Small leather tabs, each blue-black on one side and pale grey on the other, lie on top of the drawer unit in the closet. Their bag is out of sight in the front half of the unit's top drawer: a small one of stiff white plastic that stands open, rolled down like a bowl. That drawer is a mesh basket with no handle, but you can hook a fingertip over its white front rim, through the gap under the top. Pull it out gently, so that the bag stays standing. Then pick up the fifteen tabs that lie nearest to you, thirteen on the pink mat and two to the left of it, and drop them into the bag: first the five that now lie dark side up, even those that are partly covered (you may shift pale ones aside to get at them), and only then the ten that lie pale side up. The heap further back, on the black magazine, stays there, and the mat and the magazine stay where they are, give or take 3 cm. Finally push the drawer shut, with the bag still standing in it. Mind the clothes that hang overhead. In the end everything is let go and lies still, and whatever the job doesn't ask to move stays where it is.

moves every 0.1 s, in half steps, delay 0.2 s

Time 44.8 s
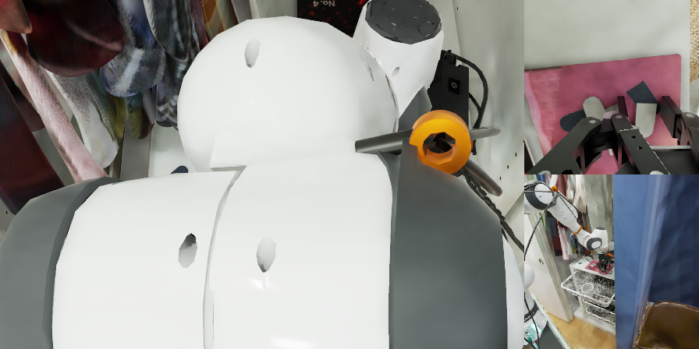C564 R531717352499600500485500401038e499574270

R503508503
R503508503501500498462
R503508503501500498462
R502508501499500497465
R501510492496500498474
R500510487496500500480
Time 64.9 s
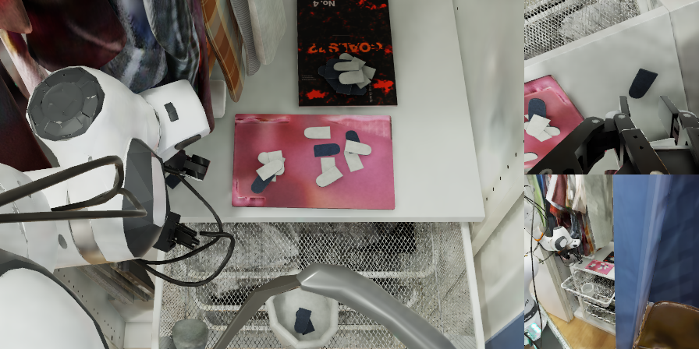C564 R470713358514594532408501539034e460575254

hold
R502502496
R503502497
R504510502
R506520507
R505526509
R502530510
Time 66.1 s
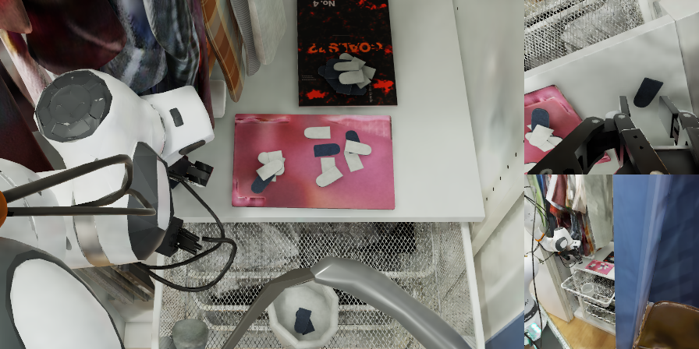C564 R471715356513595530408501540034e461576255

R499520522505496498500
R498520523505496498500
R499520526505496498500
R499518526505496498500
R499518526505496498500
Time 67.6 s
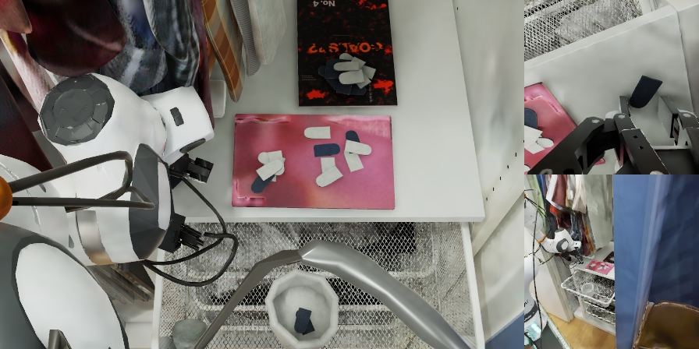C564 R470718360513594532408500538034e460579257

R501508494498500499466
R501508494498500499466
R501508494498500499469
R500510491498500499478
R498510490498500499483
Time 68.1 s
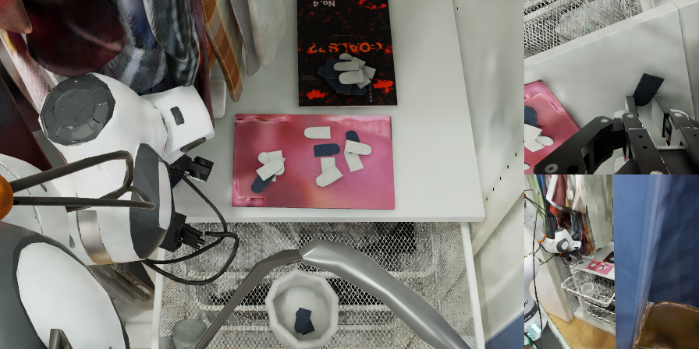C564 R471717360513594532408500538019e460579257

R498510490498500499483
R498510490498500499483
R498510490
R498510490
R498510490
R505478485
R512448479
R551438440491500500490
R590430398485498504490
R621440359474498508490
R634448335466496513490
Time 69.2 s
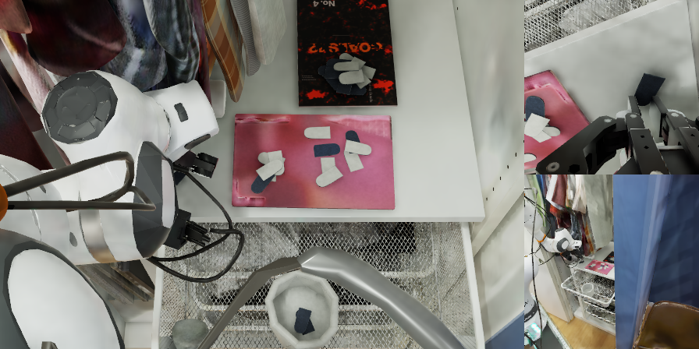C564 R474715360515593533408502538017e462577256

R632466325459494517490
R626478324458494520490
R609514337458492520490
R596548351458492520490
R563596386460494519490
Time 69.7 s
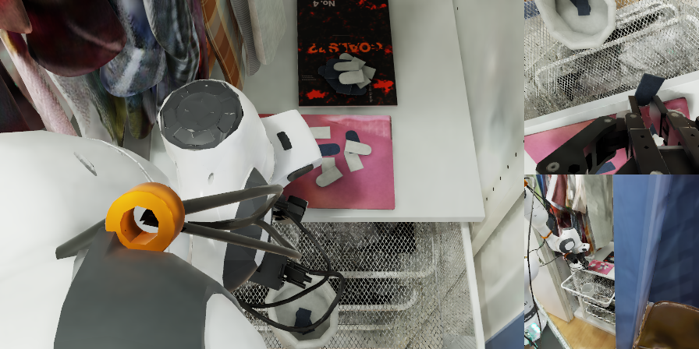C564 R502713336512598514407506537017e477565253

R535634419461496518490
R513630453466496513490
R502618477469496510490e509584592
R496574494480496506490e506558560
R495534502489498506490
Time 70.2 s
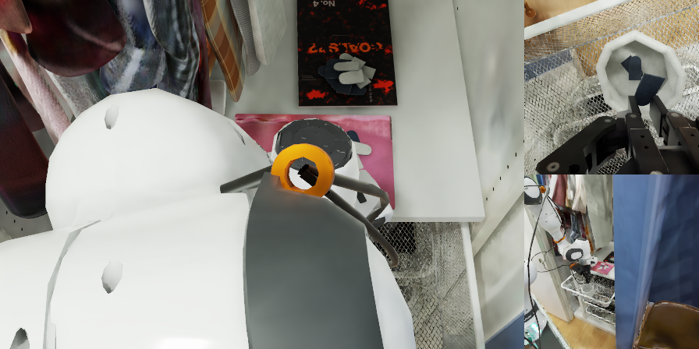C564 R514731318503600491405505532017e487569263

R496504505494500504490
R497486503
R496482498
R498482495
R501482494
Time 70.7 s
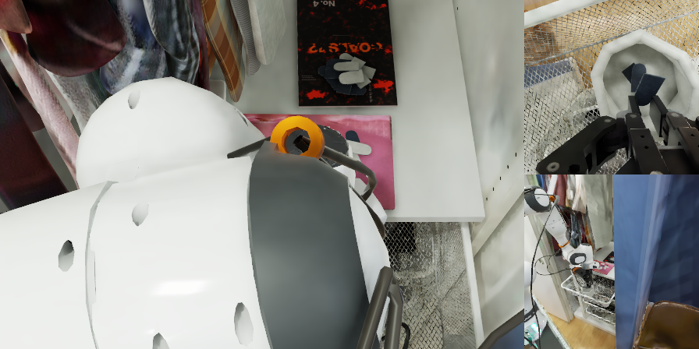C564 R514740318502599486405506530017e487578271

R501482494
R502484496
R502488496
R502494495
R501498492
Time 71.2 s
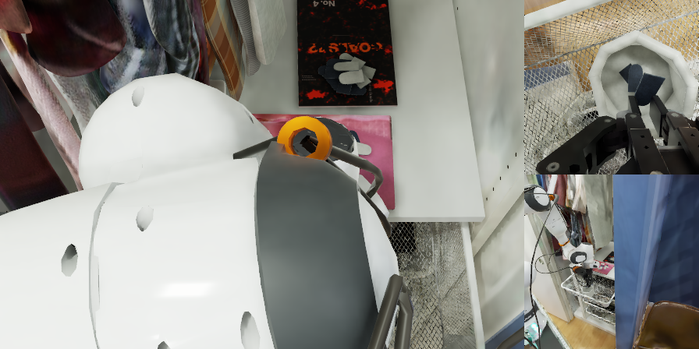C564 R513739319500599485405504531017e488577270

R500502491
R501502494
hold
hold
hold
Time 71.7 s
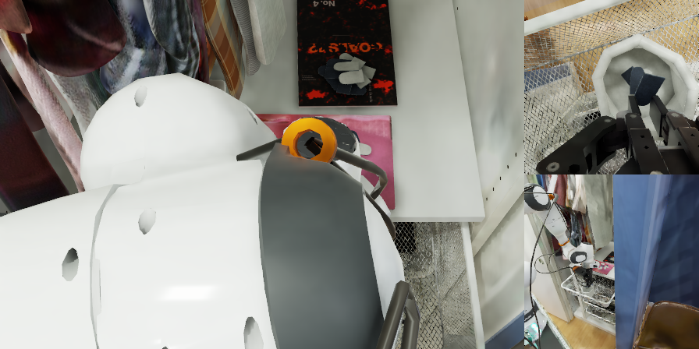C564 R514738317500599484405505530017e488576270

hold
R499500502501502498537
R499500502501500498537
R499474502501500498536
R501450503503500499528
R501402503504498500519
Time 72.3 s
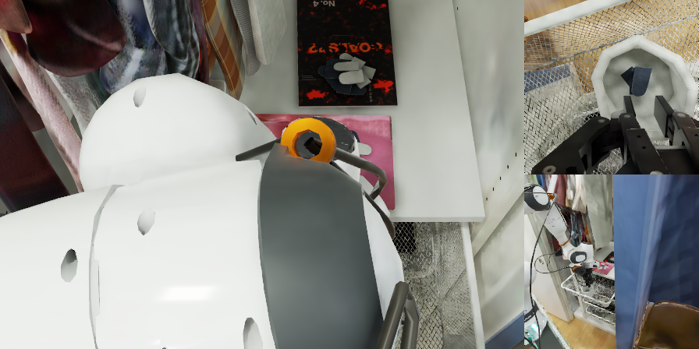C564 R513738317500599484405505531030e488575269

R499362502505498502510
R503346523506498505500
R509344544507498508500
R525382581508496506500
R540422610509496504500
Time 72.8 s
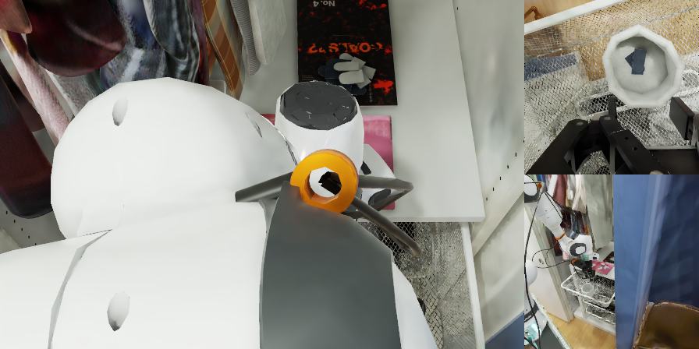C564 R515720322503599488404506529054e489566260

R553466639508496501500
R563496656506492501500
R567526667504490500500
R565548672504490502500
R548562647504490502500e517604613
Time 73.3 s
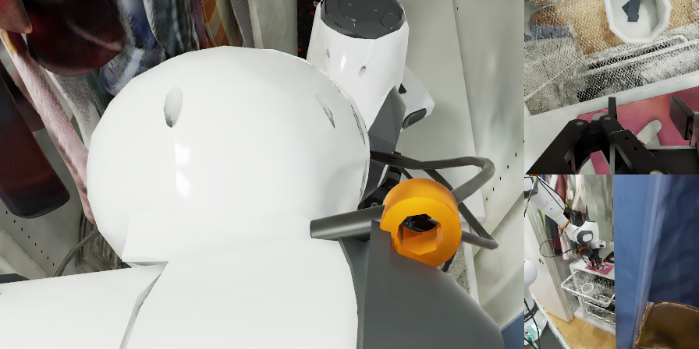C564 R523704341501600497404502529054e494563257

R532570618503490503500e518596596
R512560576500490504500
R500544548499492506500
R492530532499492506500
R489520524499494508500
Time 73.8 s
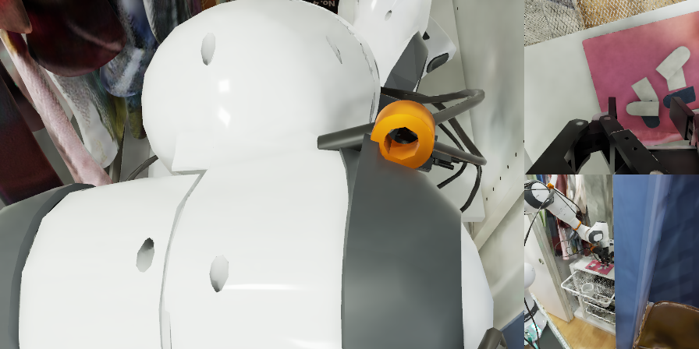C564 R532710361504600500404503527054e496574270

R489518519499494508500
R491518516499494508500
R494518513499494506500
R499516508
R500510504
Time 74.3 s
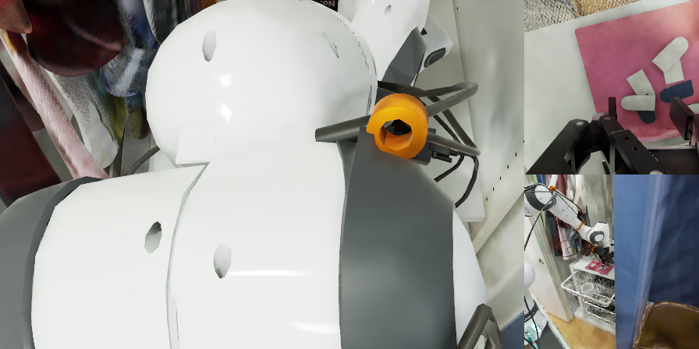C564 R531711363502600500403501525054e496577272

hold
hold
R498496499
R499496497
R499496497
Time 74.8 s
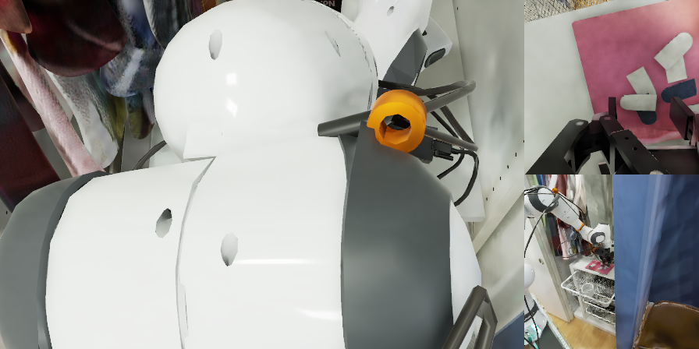C564 R531713365500600500403500524054e496579274

R499496497
R499496497
R499496497
R499496497
R499496497
R499496497
R499496497
R499496497
R498498495
R498498495
R498500495
R500500496
R500500496
R500500496
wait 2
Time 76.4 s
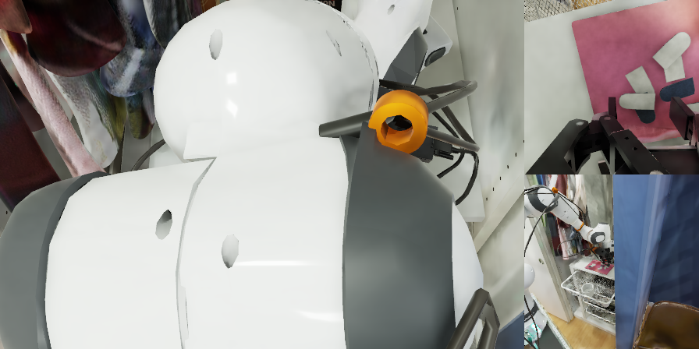C564 R531713365500600500403500524054e497578274

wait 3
R500510504501500503500
R503520508503500508500
R503526508503500508500
R505532509501498507500
R507532508
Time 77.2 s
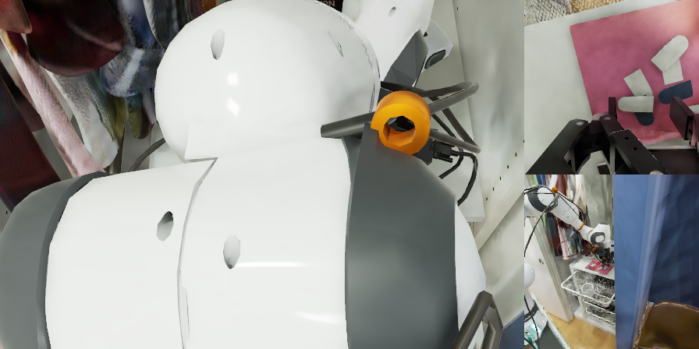C564 R531713364498600500403498524054e497578273

R506532511
R507528514
R506526516
R508526517
R509526519
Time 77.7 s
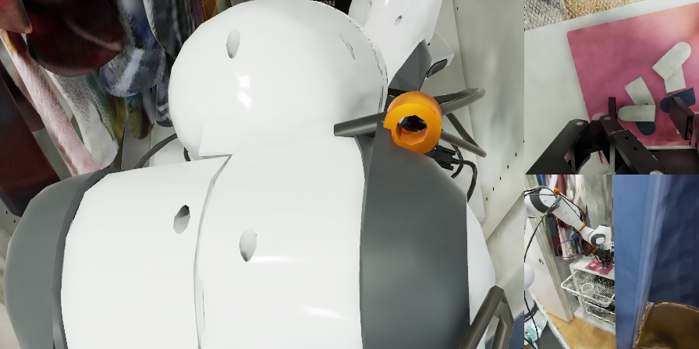C564 R530716363496600499403496524054e498579274

R511524520
R511522520
R512520523
R512518523
R511516520
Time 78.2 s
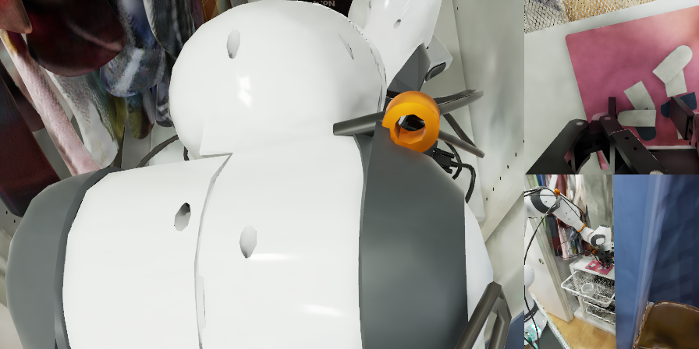C564 R530717362496600499403496524054e498580275

R508514517
R504508511
R503508508
R502508505
R503508503
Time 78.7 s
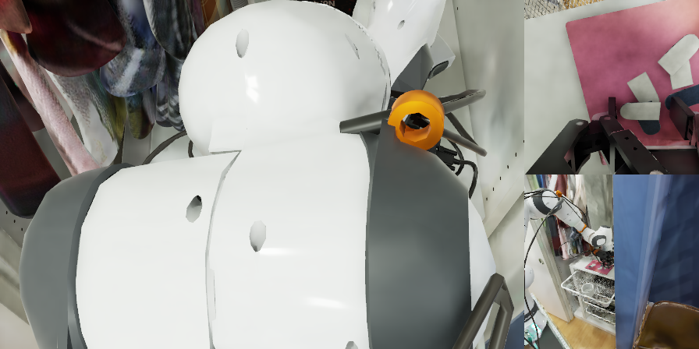C564 R531718365496600501403496524054e499581276

R501508503
R501508503
R501508503501500498460
R501510503501500498460
R499508502501500498460
R491510500500498500460
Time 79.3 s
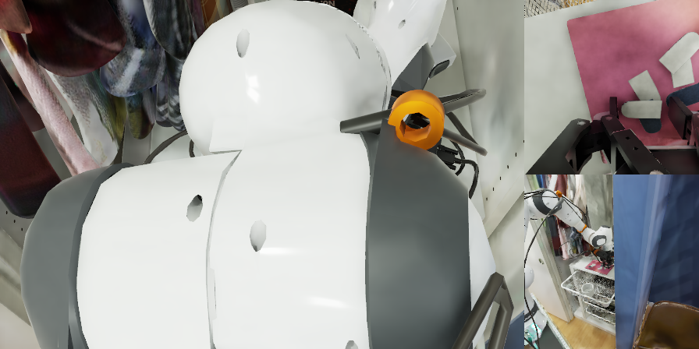C564 R532718365496600501403496524047e499581276

R484512501500498500465
R484512501500498500465
R484512501500500500465
R484512501
R484512501
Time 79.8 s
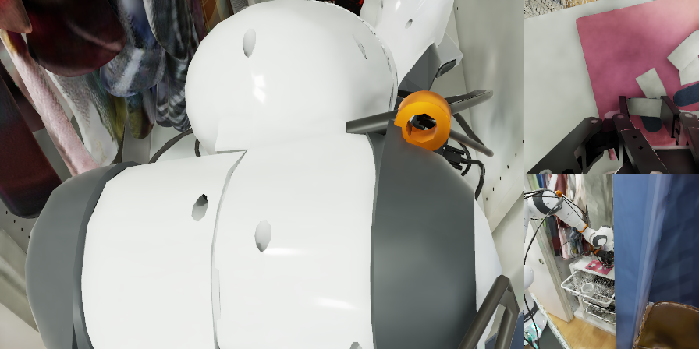C564 R533717365496600501403496524035e499581276

R484512501
R484490501
R484470501499500497490
R486452483
R490436458
R495440423496502494490
R498446394496502494490
R495464375494502493490
R492478367495502496490
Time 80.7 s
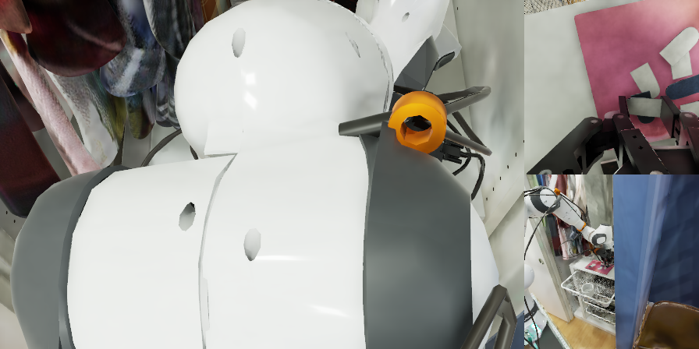C564 R533714364497600502403497523035e498579274

R491492390495502496490
R492500417
R492504441
R490504458
R491502467
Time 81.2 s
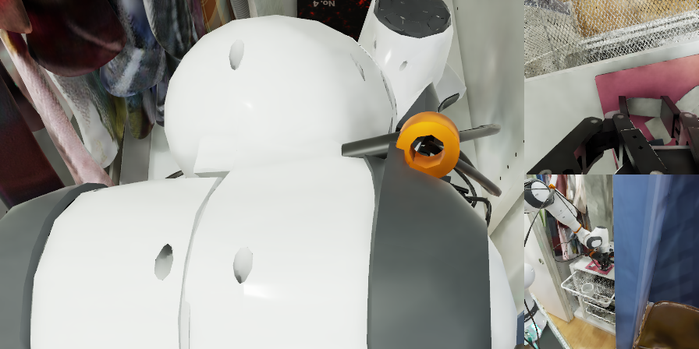C564 R533715351500600501403499525035e497573269

R490502474
R491498476
R493494477
R493492477
R493492477
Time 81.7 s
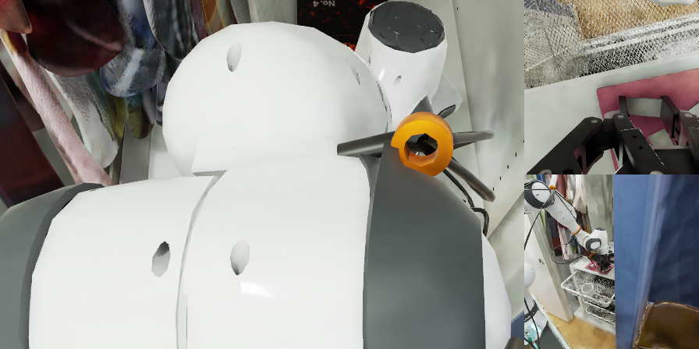C564 R533718349501600500403500524035e497573269

R493492477
R493492477
R493492477
R493492477
R493490477498500499514
R493490477498500499511
R493478477498500499511
R492466479498500499505
R492442488500494500494
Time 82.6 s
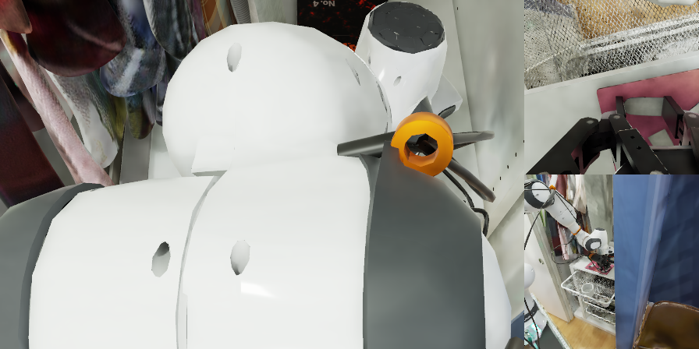C564 R533718349501600500403501524043e497573269

R494420495503488499494
R491410533506476501494
R485408566508464501500
R485446596508456501500
R482486617508450501500
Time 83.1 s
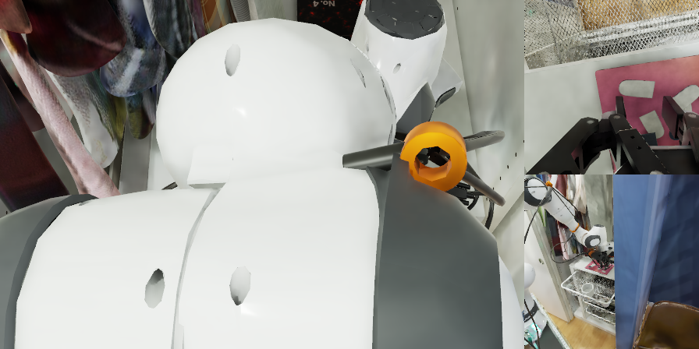C564 R533710353501600505401501517040e497570267

R489526592506452501500
R498554563504458500500
R504550535503472499500
R505530522500486500500
R501508516500494500500
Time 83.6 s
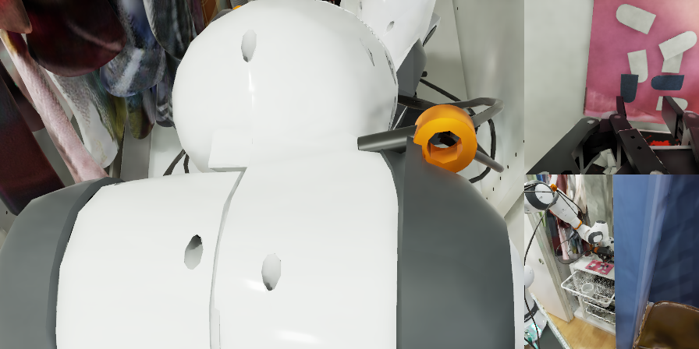C564 R530709368499599512401501488040e499574270

R498494514
R497490512
R497492507
R497494503
R497496501
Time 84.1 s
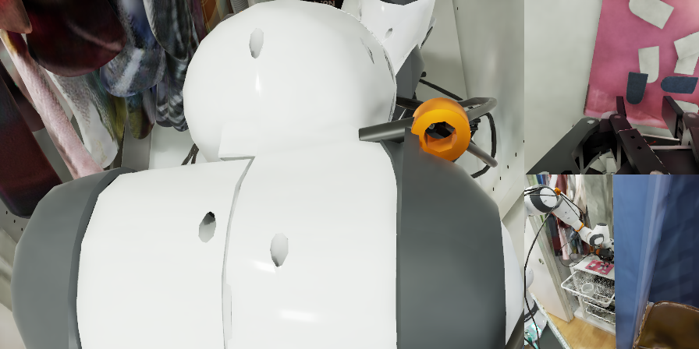C564 R530712370500599512401502484040e500577273

hold
R497500497
R498500495
R498500495
hold
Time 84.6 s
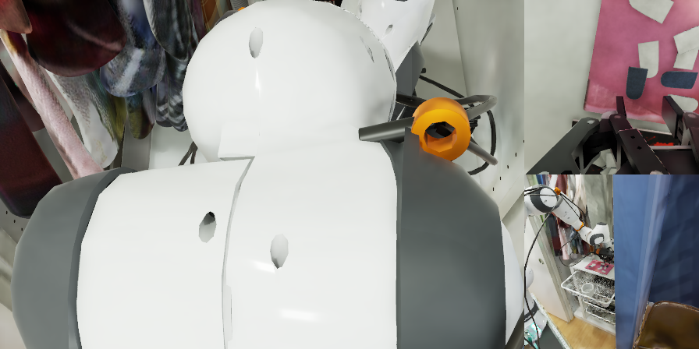C564 R530711371499599513401501484040e500577273

hold
hold
hold
R508508501500508500490
R514518502500518500490
R514526502500516500492
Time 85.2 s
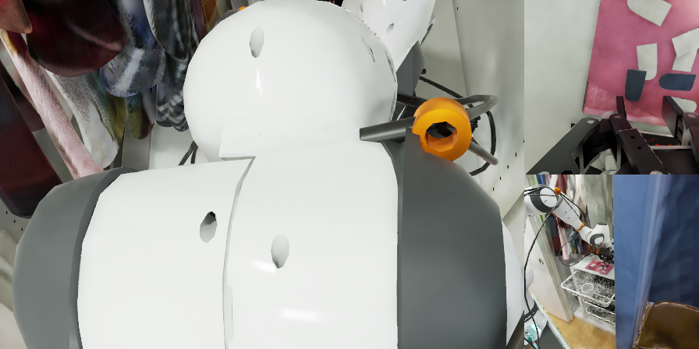C564 R530712370499599512401501484039e500577273

R512532503500514500500
R509528504501510498500
R506524507501508498500
R504520511502506496500
R504516511503506497500
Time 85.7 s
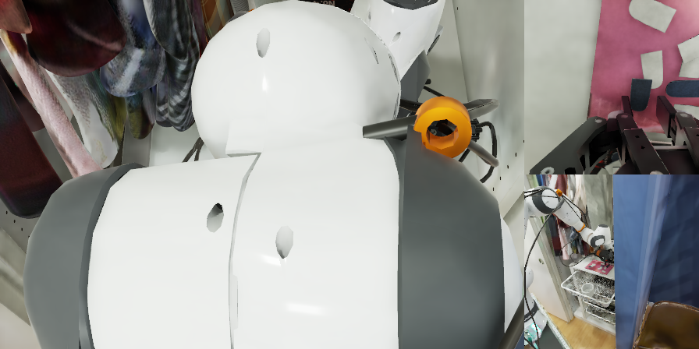C564 R531715369498599511401499489030e501579274

R504516511503506497500
R505516509503506497500
R507512510504506495500
R506510511504506495500
R506508511504506495500
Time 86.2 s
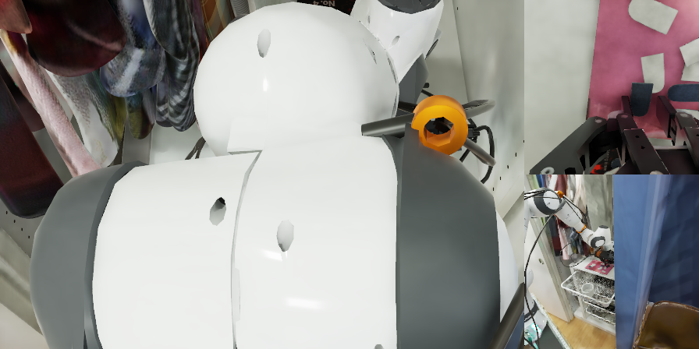C564 R531717369497599510401498489030e501580275

R506508511504506495500
R504508511504506495500
R505506509503504497500
R504506506
R503506503
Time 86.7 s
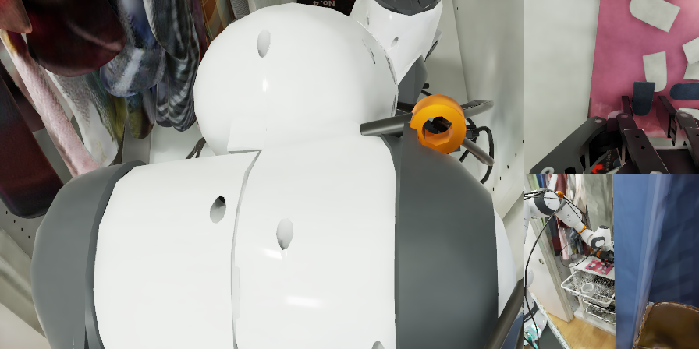C564 R531717370498599511400499490030e501580275

R501506503
R502506501
R502506501
R502506501501500498470
R502508501501500498470
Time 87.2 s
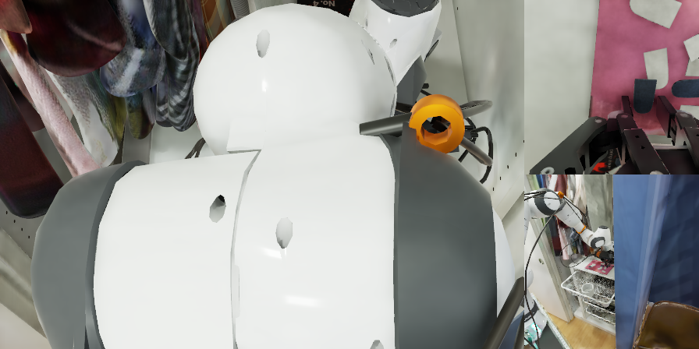C564 R532717371498599512400499492030e501580275

R500508500499500497473
R495508496498498499482
R493508497498498499484
R494508495498498499484
R494508495498498499484
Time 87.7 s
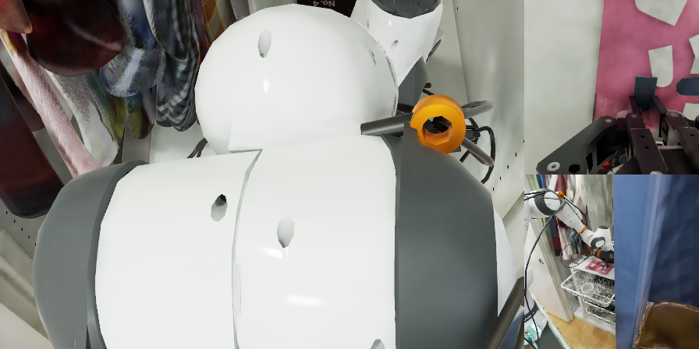C564 R533717371499599513400500492016e501580275

R494508495
R494508495
R494508495
R491478487
R488448479
R470440427494506499490
R454434374489512500490
R441442321485522500490
R433450294480528500490
R430468282480532500490
R431482280478536501490
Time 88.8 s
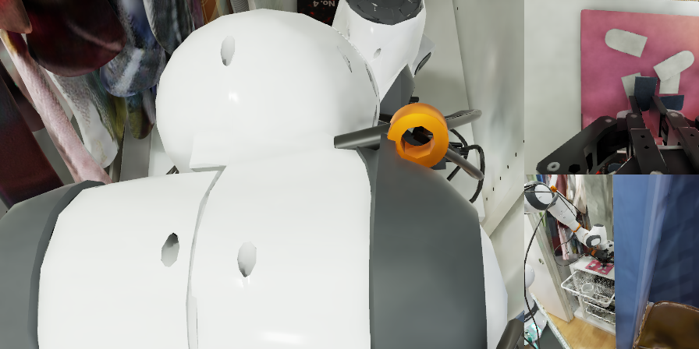C564 R527712360501600509400501500016e497573269

R437520296479538502490
R446554315479540502490
R463598360479540502490
R477632402480538500490e485558566
R491626443482534501490e489572578
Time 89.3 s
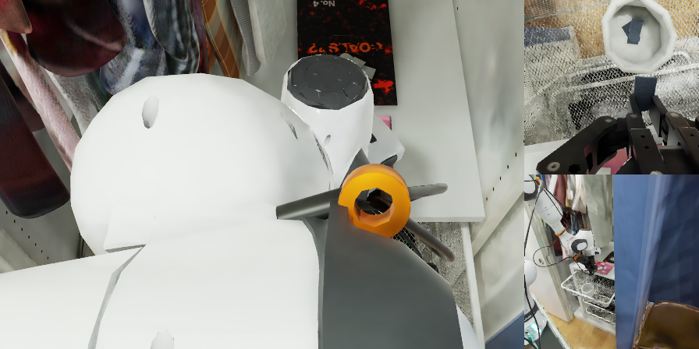C564 R516717327502600495403503523016e491564258

R501612468483530499490
R505568489489522500490
R503532503495512502490
R498506505498506504490
R496492505498504504490
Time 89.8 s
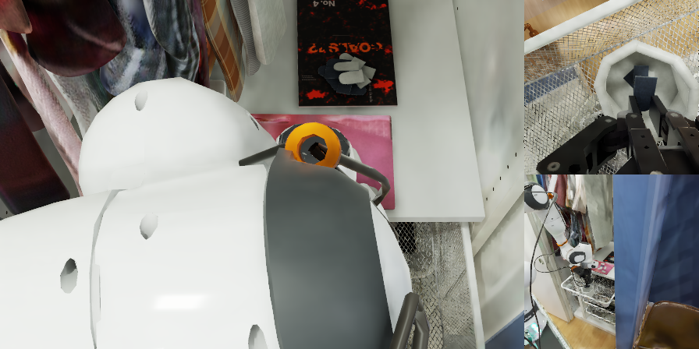C564 R514738316502599485409508540016e488575269

R496488500
R495488498
R494488493
R495488491
R494488493
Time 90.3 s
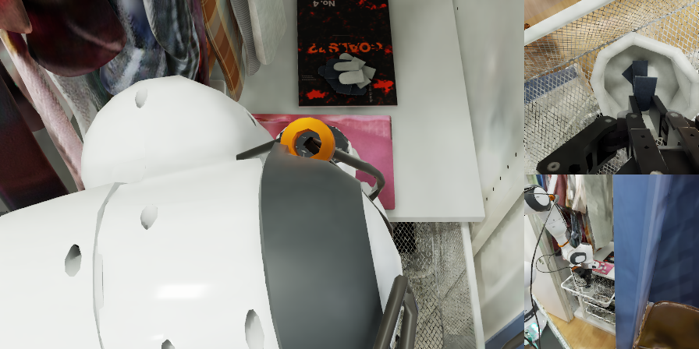C564 R514739318502599485409508542016e488576270

R496490494
R497492497
R500494496
R502498496
R502500495
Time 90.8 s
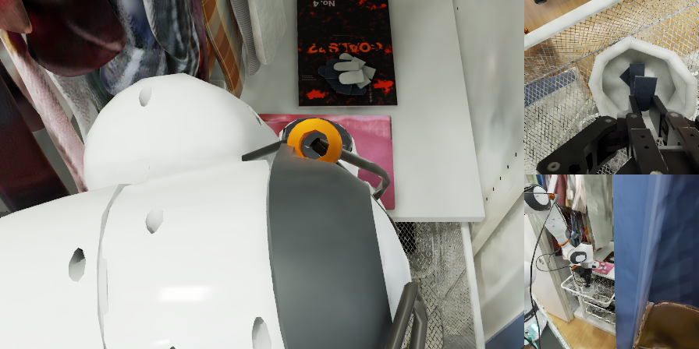C564 R513738317500599484410507542016e489576270

R502500495
R502500495
hold
hold
hold
hold
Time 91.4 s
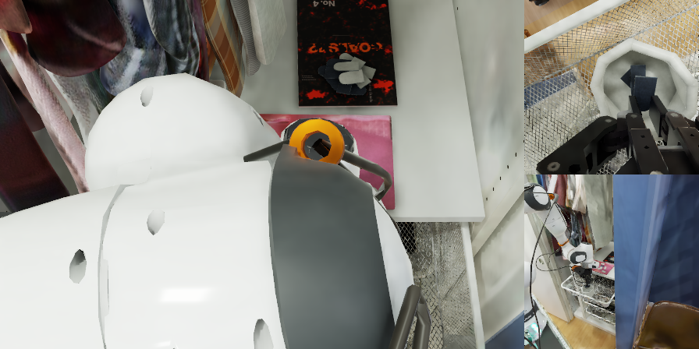C564 R513738317500599484410507543016e489575270

hold
R499500502503500499522
R500500500503500499522
R502472501503502499522
R501446503503504499514
R499394506503514497505
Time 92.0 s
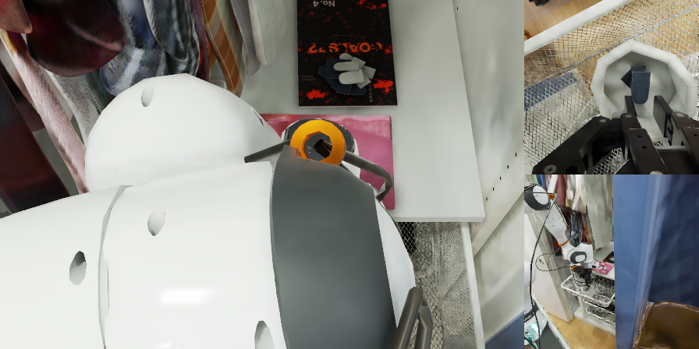C564 R513737316500599484410507543028e489574268

R493354506504524495500
R481340533504534495500
R466344559506540496500
R459392600507544494500
R458438635506546492500
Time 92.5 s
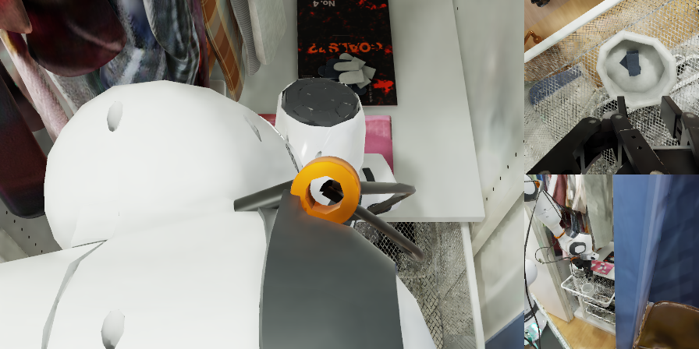C564 R513718321501599488416508553038e488565258

R463484663506546487500
R467516678503544484500
R472544654502540486500e446598600
R476562625500536487500e453598595
R488560580498524490500
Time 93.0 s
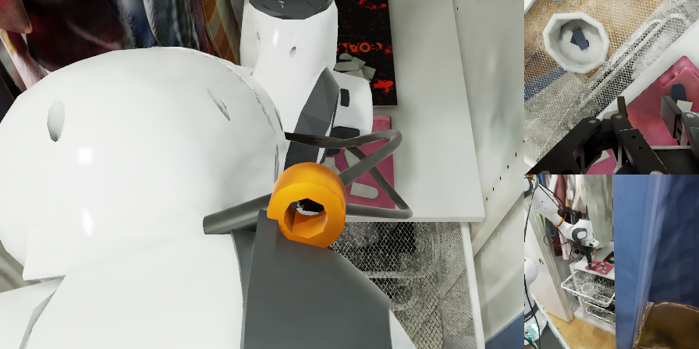C564 R505704344500600495434504575038e486564256

R499546550496516494500
R501530531496510498500
R501518522496506500500
R498514519
R495514515
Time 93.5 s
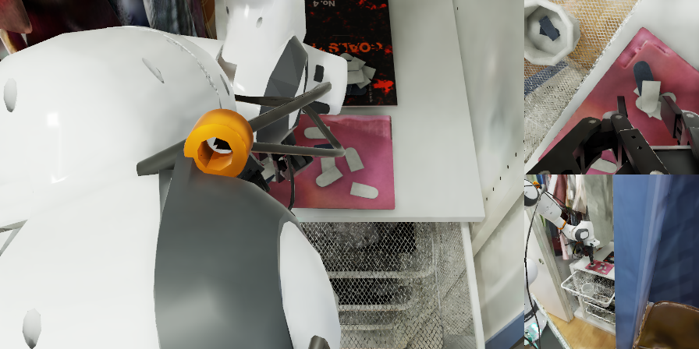C564 R503710355505600495443507582038e481573264

R496516514
R499516508
R500512504
R499504502
hold
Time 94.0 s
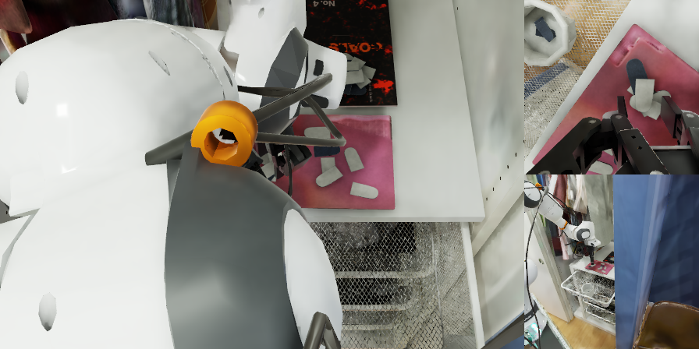C564 R503711357504600494444508582038e481574266

R498494499
R499494497
R500496496
R500496496
R500496496
R500496496
R500496496
R500496496
R500496496
R500496496
R500498496
R501498494
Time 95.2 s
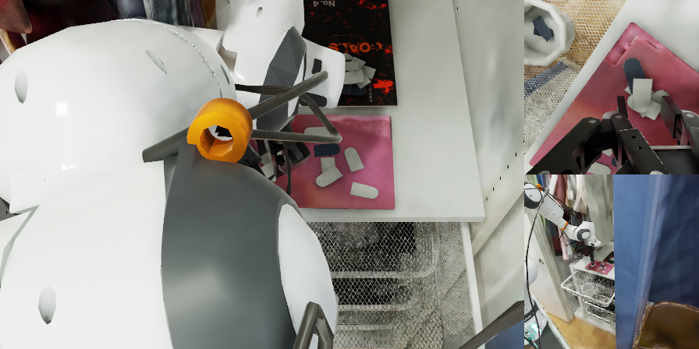C564 R503712357504600493444508582038e481575267

R502500495
hold
hold
hold
hold
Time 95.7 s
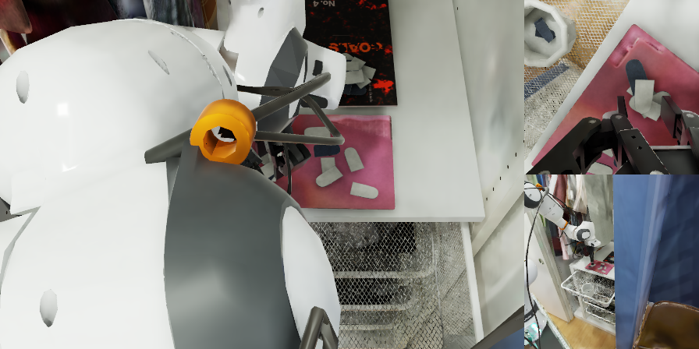C564 R503711356504600493444508583038e481575267

hold
R495490496504488502494
R491478491505476502494
R474482471507460503500
R459488455511450505500
R461506456511448505500
R470518464511450505500
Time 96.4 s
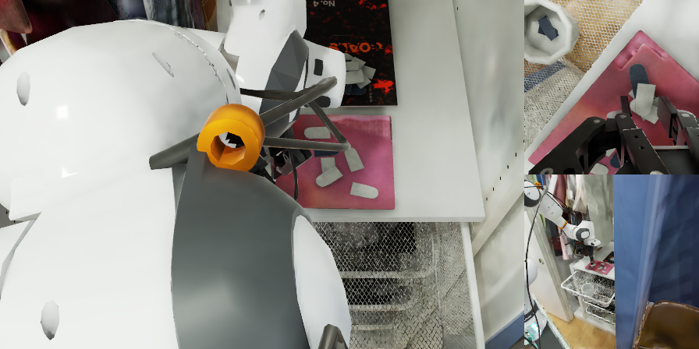C564 R501710355502600495436506576032e482573265

R487520481508464501500
R501516494507478499500
R505518509505486498500
R505522518504492500500
R504524520504494500500
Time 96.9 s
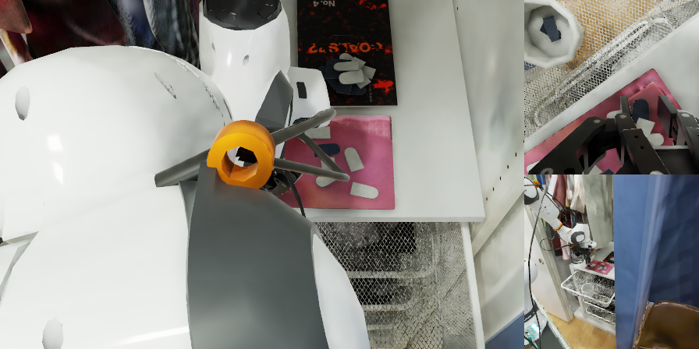C564 R496712348500600498421502561032e483569262

R504528520505494498500
R504530520505496498500
R504530520505496498500
R504530520505496498500
R504528520505496498500
